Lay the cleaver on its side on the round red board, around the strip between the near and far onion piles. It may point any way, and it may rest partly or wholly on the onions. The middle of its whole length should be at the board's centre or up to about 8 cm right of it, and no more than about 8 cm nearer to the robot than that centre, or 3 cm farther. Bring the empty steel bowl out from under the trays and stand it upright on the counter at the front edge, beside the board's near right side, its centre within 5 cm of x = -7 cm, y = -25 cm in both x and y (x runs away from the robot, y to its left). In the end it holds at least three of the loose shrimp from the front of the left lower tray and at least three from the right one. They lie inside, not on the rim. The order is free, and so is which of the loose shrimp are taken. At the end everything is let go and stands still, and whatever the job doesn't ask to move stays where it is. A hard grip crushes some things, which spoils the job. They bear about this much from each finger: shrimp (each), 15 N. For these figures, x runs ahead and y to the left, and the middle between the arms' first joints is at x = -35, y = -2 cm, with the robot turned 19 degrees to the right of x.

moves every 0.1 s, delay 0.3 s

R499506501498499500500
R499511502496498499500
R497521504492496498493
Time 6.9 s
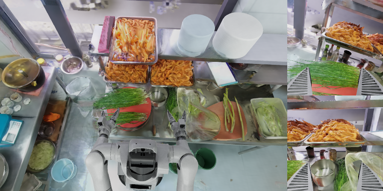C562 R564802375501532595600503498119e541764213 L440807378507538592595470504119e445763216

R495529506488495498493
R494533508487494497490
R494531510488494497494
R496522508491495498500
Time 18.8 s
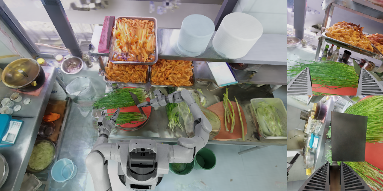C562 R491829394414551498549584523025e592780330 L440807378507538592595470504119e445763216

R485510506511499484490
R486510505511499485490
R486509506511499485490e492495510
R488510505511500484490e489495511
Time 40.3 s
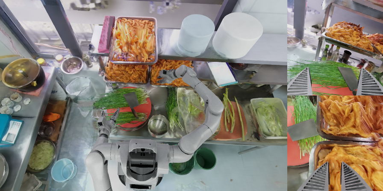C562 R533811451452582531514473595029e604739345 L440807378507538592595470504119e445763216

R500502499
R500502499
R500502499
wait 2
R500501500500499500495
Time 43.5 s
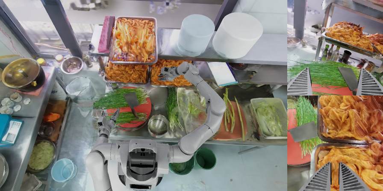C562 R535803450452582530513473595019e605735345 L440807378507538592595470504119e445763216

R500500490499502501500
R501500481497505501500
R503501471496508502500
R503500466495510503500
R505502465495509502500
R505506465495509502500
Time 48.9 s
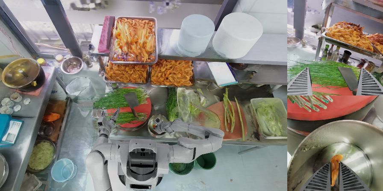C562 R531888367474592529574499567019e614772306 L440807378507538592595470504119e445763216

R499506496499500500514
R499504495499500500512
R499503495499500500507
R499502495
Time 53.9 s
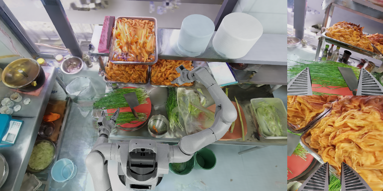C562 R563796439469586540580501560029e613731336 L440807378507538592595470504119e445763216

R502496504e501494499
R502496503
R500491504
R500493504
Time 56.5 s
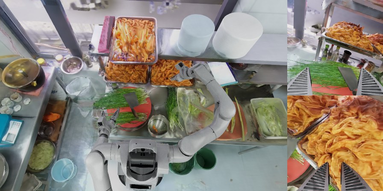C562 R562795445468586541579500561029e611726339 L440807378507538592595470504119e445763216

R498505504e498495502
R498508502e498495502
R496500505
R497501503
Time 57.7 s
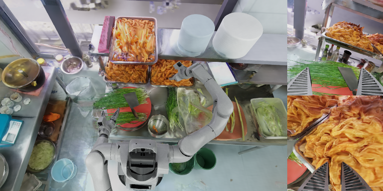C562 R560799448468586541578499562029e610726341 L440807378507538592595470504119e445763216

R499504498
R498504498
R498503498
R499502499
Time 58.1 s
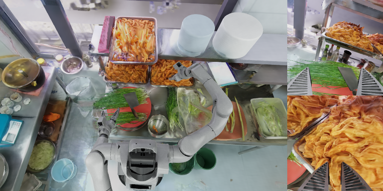C562 R560800449468586541578499562029e609726341 L440807378507538592595470504119e445763216

hold
R500500500500499500495
R500500500500499500495
R502500501500500500495
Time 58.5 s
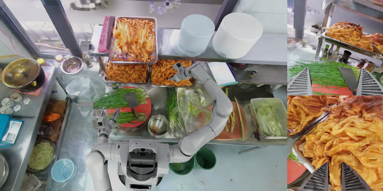C562 R559801448468586540578500562029e609726341 L440807378507538592595470504119e445763216

R502499501500500500495
R501499501500500500495
R500499501500500500495
hold
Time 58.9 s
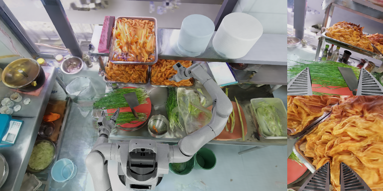C562 R559801448467586540578500563023e609726341 L440807378507538592595470504119e445763216

hold
hold
R501494500500500500495
R501489499500500500509
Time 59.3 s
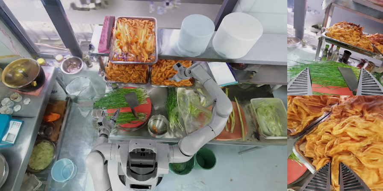C562 R559801448467586540578501563019e609726341 L440807378507538592595470504119e445763216

R502483499
R502480499
R503478498
R505477497
R503484498
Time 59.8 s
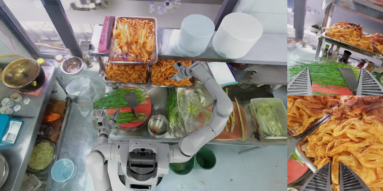C562 R559797448467586539578501563019e609725341 L440807378507538592595470504119e445763216

R501491500
R500496500
R500496500
R500497500
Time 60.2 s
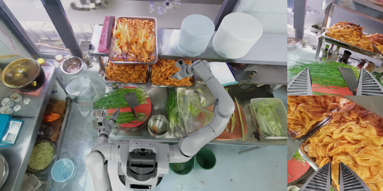C562 R560792447468586539578501563019e610722341 L440807378507538592595470504119e445763216

R500497500
R499497500
R499498500
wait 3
R497500491
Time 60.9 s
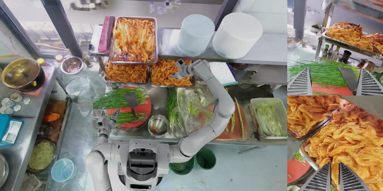C562 R560791447467586539578501563019e610722341 L440807378507538592595470504119e445763216

R495500481
R492501470
R491503465
R492505463
R493510463
R492513463
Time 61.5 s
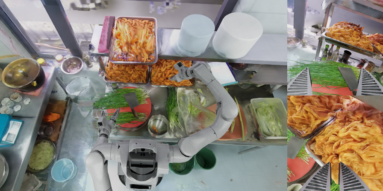C562 R557790439468586540578500563019e613722336 L440807378507538592595470504119e445763216

R492514462499500499500
R495510475e508498487
R495514477e507499488
R492514476499500500500
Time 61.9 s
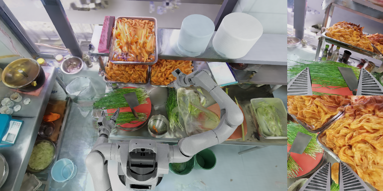C562 R553792426468586540578499563019e618724329 L440807378507538592595470504119e445763216

R491520470
R494516479
R495521480498500500500
R494528477
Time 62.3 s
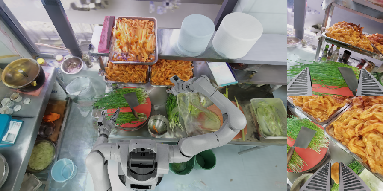C562 R551797417469587539578499563019e621725324 L440807378507538592595470504119e445763216

R493534472497500499500
R495524480497501500500
R494524481497500500500
R494530478
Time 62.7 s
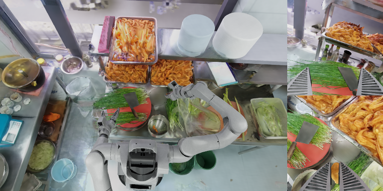C562 R549805408470587539578498563019e623728319 L440807378507538592595470504119e445763216

R494536474497500499500
R497525483
R495524482
R494530478498500500500
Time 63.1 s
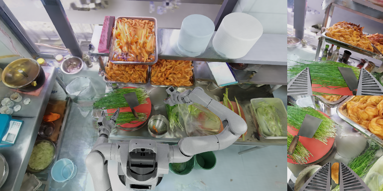C562 R547814401471588537578499563019e624731316 L440807378507538592595470504119e445763216

R495536474497500499500
R496525482
R496524482498500499500
R496529479
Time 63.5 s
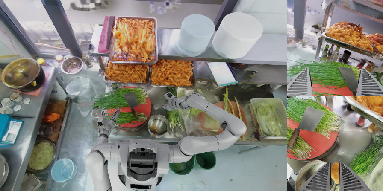C562 R545824394472589536578499563019e624734313 L440807378507538592595470504119e445763216

R494535473497500499500
R495524481
R495525483
R495531482498500499500
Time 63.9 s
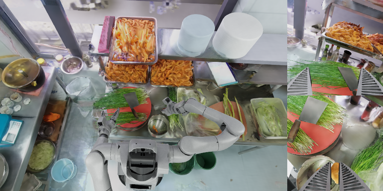C562 R544834388474590534578499563019e624737312 L440807378507538592595470504119e445763216

R495537475497500499500
R496524484
R496526486
R496533487
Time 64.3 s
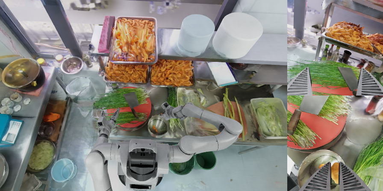C562 R542843382475591533578499563019e624741311 L440807378507538592595470504119e445763216

R497539484498501500500
R498539487
R498541490
R498538490498500500500
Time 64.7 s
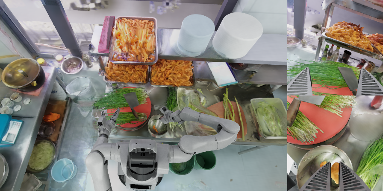C562 R541854378475591532578499563019e623744311 L440807378507538592595470504119e445763216

R498538490
R499540493
R499537493
R499533493
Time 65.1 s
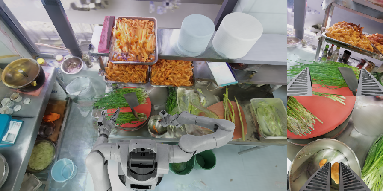C562 R541866376476592532578499562019e622749312 L440807378507538592595470504119e445763216

R499529493
R499526492
R499522493
R499519494
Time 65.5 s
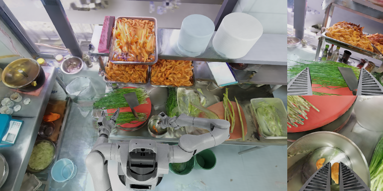C562 R541879376476592532578499562019e619754315 L440807378507538592595470504119e445763216

R499513494
R499511493
R500511494
R500511494
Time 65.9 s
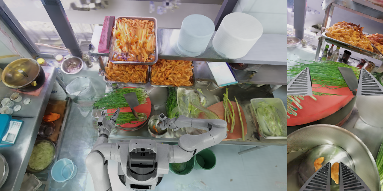C562 R540885376476592532578499562019e618757316 L440807378507538592595470504119e445763216

R500510494e498508497
R500510494e498508497
R501510494
R501510495
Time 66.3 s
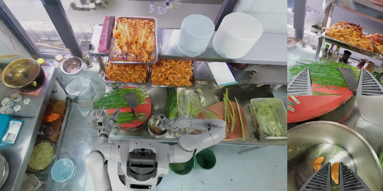C562 R540888376476592532578499562019e617758316 L440807378507538592595470504119e445763216

R499506497499499500515
R499503497499500500515
R499502498500500500510
R500502498
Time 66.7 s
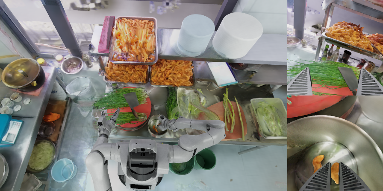C562 R540891375476592531578500563022e617760316 L440807378507538592595470504119e445763216

R499502497
R499502497
R499501498
hold
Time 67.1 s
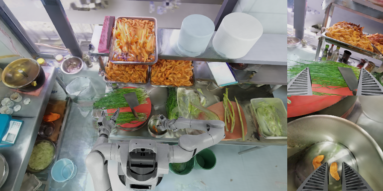C562 R541891375476592531578500563034e616760316 L440807378507538592595470504119e445763216

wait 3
R500493500500500500495
R500485500500500500495
R502468501500500499495
R502455502
R502444506
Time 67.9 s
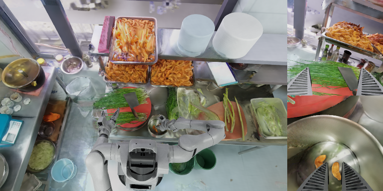C562 R540890374475592531578500563031e617759315 L440807378507538592595470504119e445763216

R503441507
R505440511
R506441514501501501500
R509443520502502501500e507484491
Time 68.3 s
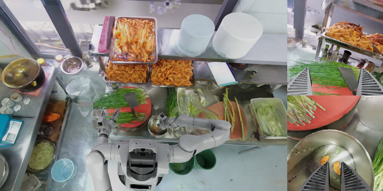C562 R539876373476592530578500563028e620754313 L440807378507538592595470504119e445763216

R510445524502502501500e506486494
R513453523501503501500
R514454528501503501500
R516453535503503501500
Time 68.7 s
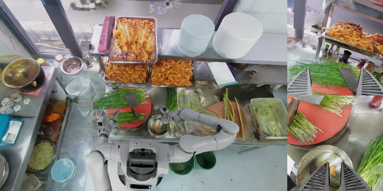C562 R541851380475591532579500562028e623745310 L440807378507538592595470504119e445763216

R517453537503503501500
R516454536502504502500
R516453537502504502500
R515453537503504502500
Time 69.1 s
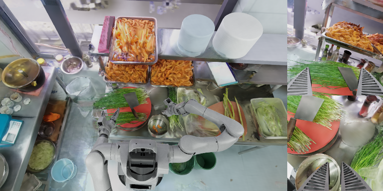C562 R547834390475590535581500559028e624739311 L440807378507538592595470504119e445763216

R514453536503503502500
R514454535502503502500
R514454535502503502500
R514457537502503502500
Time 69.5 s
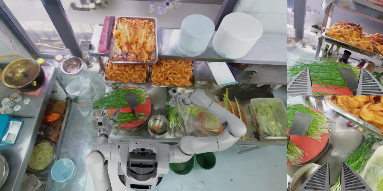C562 R554817404475589539584500555028e624734314 L440807378507538592595470504119e445763216

R515461538502503501500
R516471538
R514480535502501501500
R511486528e492498515
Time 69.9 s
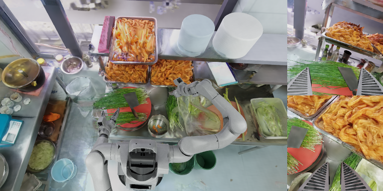C562 R560801417474587542586501551028e622729320 L440807378507538592595470504119e445763216

R510493525
R509503519
R508504516
R506503513
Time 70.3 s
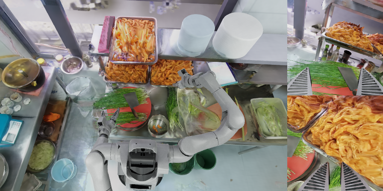C562 R566793431474586545587500550028e619727327 L440807378507538592595470504119e445763216

R505504511
R503503509e497492504
R503502507e498491503
R501491510
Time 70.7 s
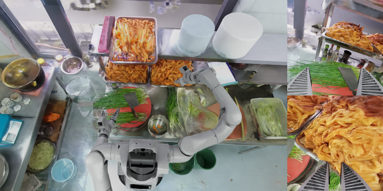C562 R569794437475586545587500550028e617727331 L440807378507538592595470504119e445763216

R502493509
R503499506
R503498506
R502499506
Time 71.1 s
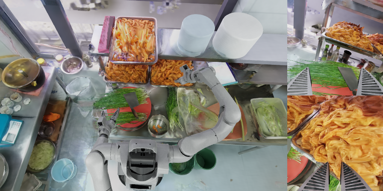C562 R570795440474586544587500550028e616725332 L440807378507538592595470504119e445763216

R501499504
R501498502e500492500
Re501492499
R498491502
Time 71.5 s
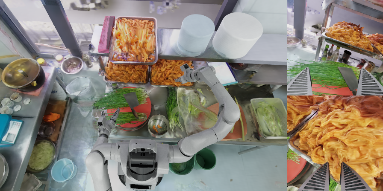C562 R571795442474586544587500550028e616725333 L440807378507538592595470504119e445763216

R497494501
R498497499
R498498500
R499498500
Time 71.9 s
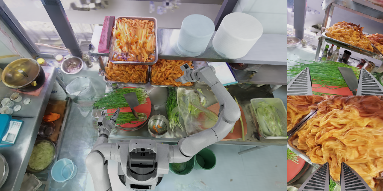C562 R572796442475586544587499550028e616723333 L440807378507538592595470504119e445763216

hold
hold
hold
hold
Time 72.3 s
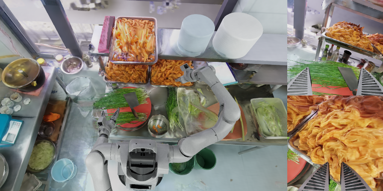C562 R572795442474586544587500550028e616723333 L440807378507538592595470504119e445763216

hold
R500503501500501500500
R500505502500502500500
R500506502500503500500
R499507502
R498507502499501500500
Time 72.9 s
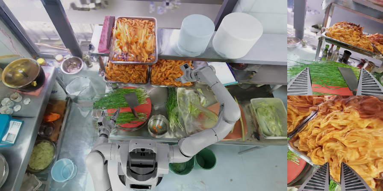C562 R572795442475586545587500549028e616723333 L440807378507538592595470504119e445763216

R497506503500501500500
R497507502
R497507502e499496501
R497506501500501500500e499495501
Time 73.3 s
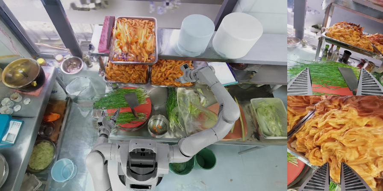C562 R572797443476586545589500547028e615724334 L440807378507538592595470504119e445763216

R497499505
R497501505
R498505502
R499507501
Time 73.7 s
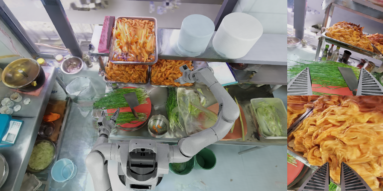C562 R571800443477586545589501545028e615723334 L440807378507538592595470504119e445763216

R499509501
R499508501
R500506500
R500505500
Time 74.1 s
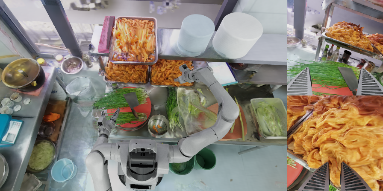C562 R570800445477586546589500545028e615723334 L440807378507538592595470504119e445763216

R501504500
R501504500
R501503500
hold
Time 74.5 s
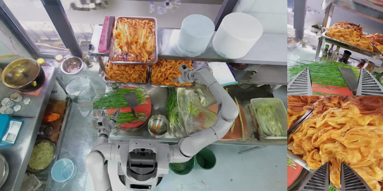C562 R570801445476586546589500545028e615724335 L440807378507538592595470504119e445763216

hold
hold
R500500500500499500495
R500500500499499500495
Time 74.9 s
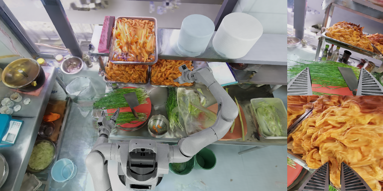C562 R570802445477586546589500545028e615724335 L440807378507538592595470504119e445763216

R500500500500500500495
R500499500500500500495
R499499498500500500495
R498499499499500501495
R499499499500500501495
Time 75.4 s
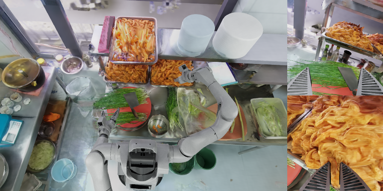C562 R571802445477586546589500546021e614724335 L440807378507538592595470504119e445763216

hold
hold
hold
R500494501
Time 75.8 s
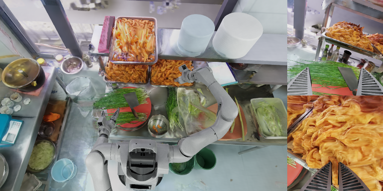C562 R570802445476586545589501546015e614724335 L440807378507538592595470504119e445763216

R500488500
R500482499
R500478500
R501477498
R502476496
